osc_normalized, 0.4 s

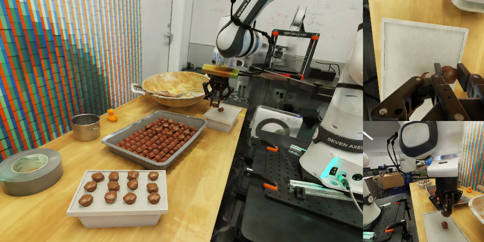R 422 -164 102, 1 1 -100, 99 10 1, 23. Camera 213 680 414, 35 -83 -43, -90 -43 9

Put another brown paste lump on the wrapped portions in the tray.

[-0.002, -0.004, 0.003, 0.000, 0.000, 0.000, 0.46]
